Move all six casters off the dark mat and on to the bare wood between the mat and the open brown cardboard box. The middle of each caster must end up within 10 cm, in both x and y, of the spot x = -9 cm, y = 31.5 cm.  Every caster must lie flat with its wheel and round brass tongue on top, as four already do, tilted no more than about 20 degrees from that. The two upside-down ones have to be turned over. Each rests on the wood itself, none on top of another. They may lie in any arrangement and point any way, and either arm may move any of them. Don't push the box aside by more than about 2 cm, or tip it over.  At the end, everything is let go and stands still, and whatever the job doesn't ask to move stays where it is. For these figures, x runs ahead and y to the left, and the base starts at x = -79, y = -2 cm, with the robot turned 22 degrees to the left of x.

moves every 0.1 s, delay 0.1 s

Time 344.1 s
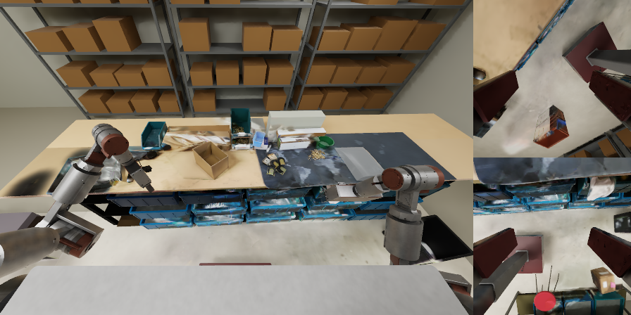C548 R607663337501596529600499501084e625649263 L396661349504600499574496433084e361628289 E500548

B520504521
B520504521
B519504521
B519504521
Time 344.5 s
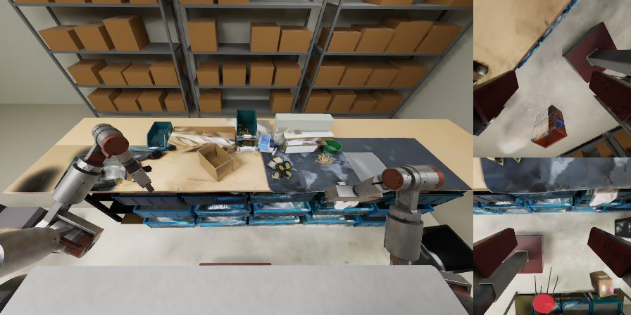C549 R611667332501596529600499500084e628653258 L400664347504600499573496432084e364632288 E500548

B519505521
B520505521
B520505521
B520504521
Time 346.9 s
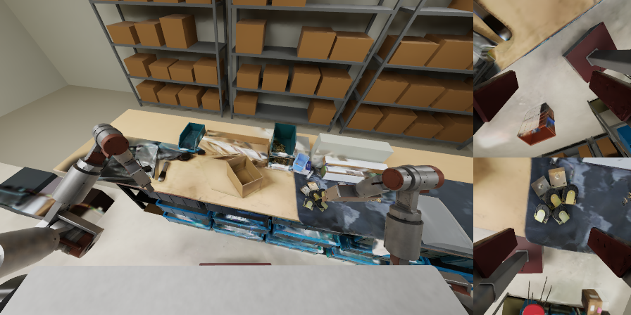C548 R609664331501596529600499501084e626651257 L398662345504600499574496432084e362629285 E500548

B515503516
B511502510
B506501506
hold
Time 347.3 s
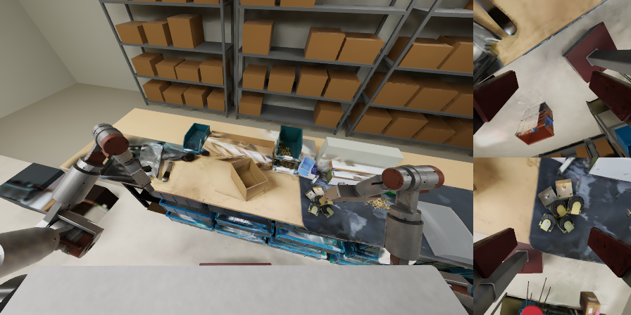C548 R607661334501596529600499499084e624648260 L397659351504600499573496431084e360627292 E500548

hold
hold
hold
R502503506499501500500e500499504
R508511520496505501500e498497513
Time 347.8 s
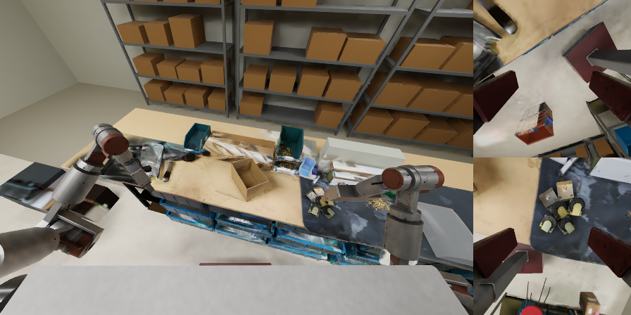C548 R608661334502596529600499499084e624647261 L397659351504600499572496431084e361627292 E500548

R515520533494508502500e497494522
R517524537493509501500e496492526
R516522532493509501500e497492525
R510515520495506501500e498494517
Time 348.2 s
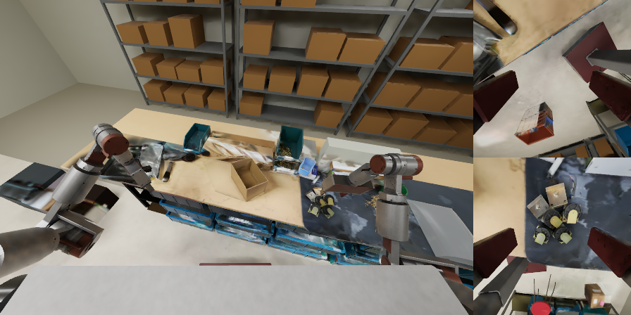C548 R615671348503598518599500486084e623645268 L397659351504600499572496431084e360626292 E500548

R504505508e499498507
R500501502
hold
hold
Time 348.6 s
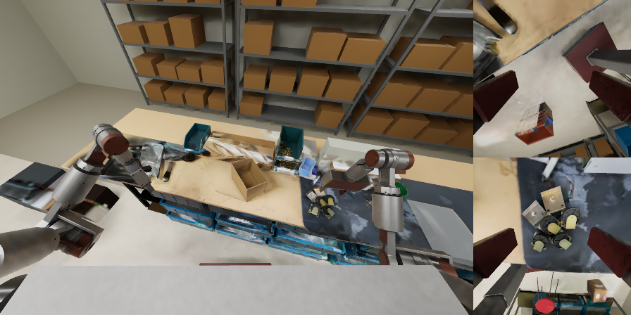C548 R616672350503599517599500484084e621645271 L397659351504600499572496431084e361626292 E500548

hold
R498503499501503500500e496503497
R491512497502510500500e484509489
R483523493503519501500e469515479
R478529488505526502500e458518469
R478531483505530503500e452517462
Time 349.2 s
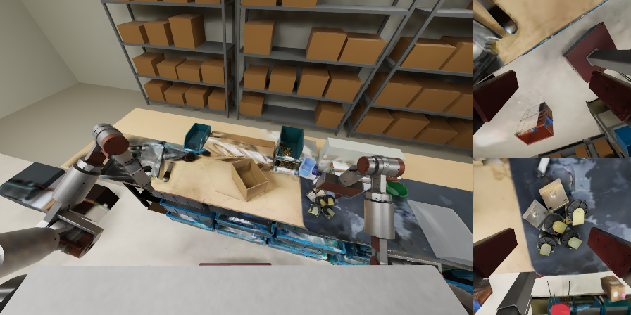C548 R610681348507598521590503457084e611649263 L397659351504600499572496431084e361626292 E500548

R480530477505531503500e450513459
R484525476505528502500e454509460
R489520477503523501500e462504467
R494512484501514500500e478501480
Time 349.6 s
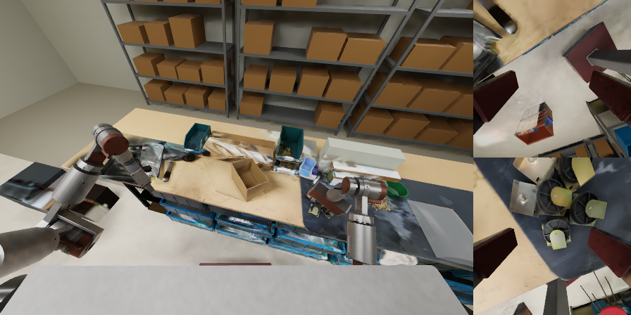C548 R604692338514596523564509424084e594653249 L397659351504600499572496431084e361627292 E500548

R497504494501505500500e491500492
hold
hold
hold
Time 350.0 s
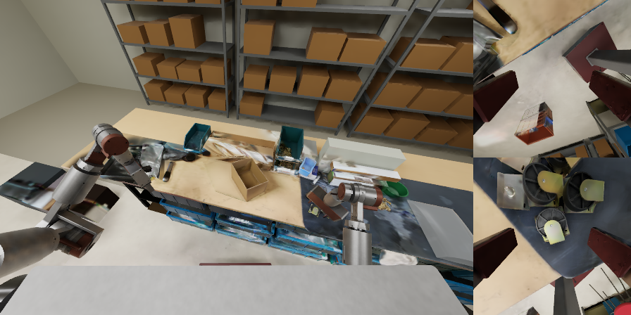C548 R603692337515596523561510421084e590654246 L397659351504600499572496431084e361627292 E500548

hold
R501506502500500500477
R502512503500500501477
R502512503500500501491
R502512503
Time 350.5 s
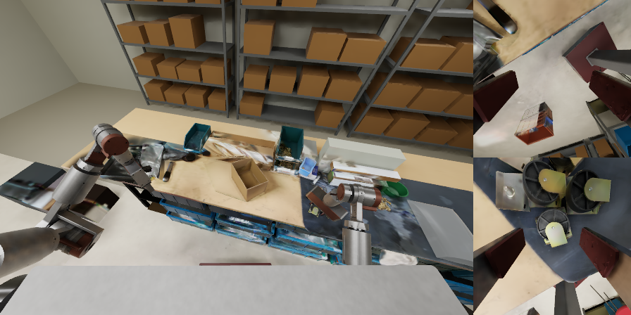C548 R603695339514596524561511422063e590654245 L397659351504600499572496431084e361627292 E500548

R502513504
R502513503
R502511502
R502509502
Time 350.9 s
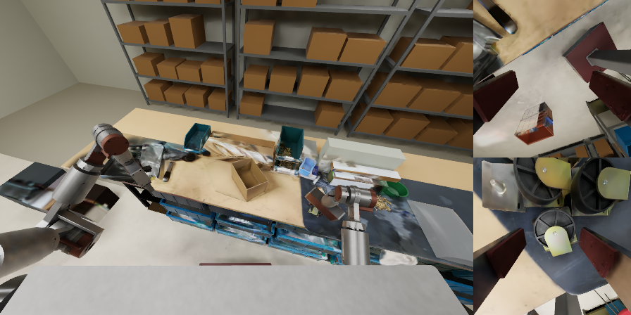C548 R604701340514596524561511422063e590654245 L397659351504600499572496431084e361627292 E500548

R501507502
R500504501500500500460
R500501500500500500460
R500500500500500500460
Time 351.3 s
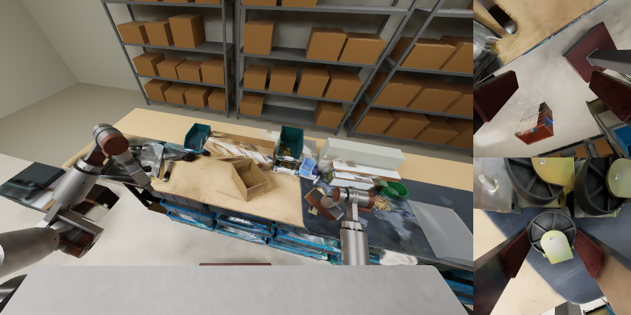C548 R604702340514596524561511422049e590654244 L397659351504600499572496431084e361627292 E500548

R500500500500500500460
R500500500500500500460
R500497500
R500493500
R500489500
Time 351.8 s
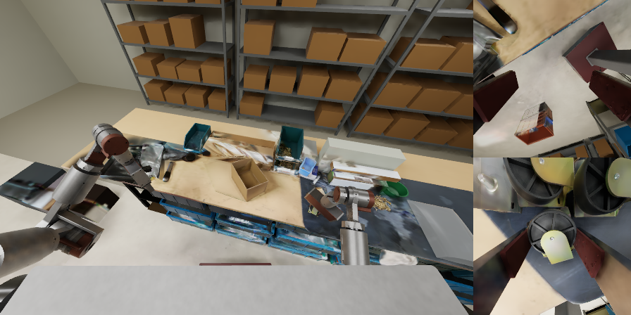C548 R604702340514596523561510421049e590654245 L397659351504600499572496431084e361627292 E500548

R501486500
R499483502500494500490
R497481504500488500490
R492476512500485499490
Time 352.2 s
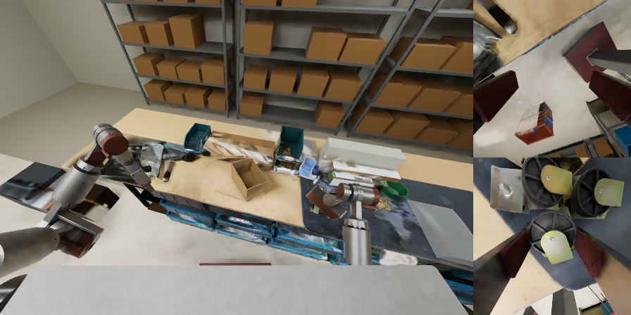C548 R604695341511596524568510427049e592653249 L397659351504600499572496431084e361626292 E500548

R487470519500482499490
R484468523501481499490
R483470525502482499490
R490483515501490500490
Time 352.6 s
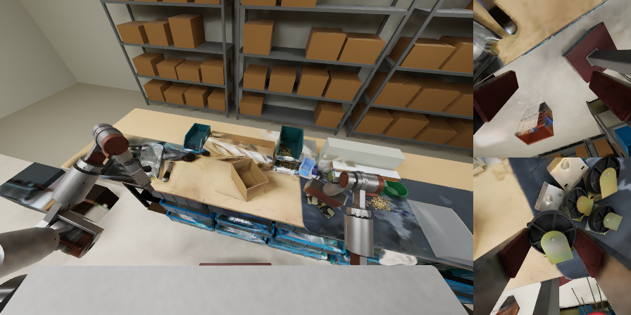C548 R597682350506596528585510449049e596652257 L397659351504600499572496431084e360626292 E500548

R498495504
hold
hold
hold
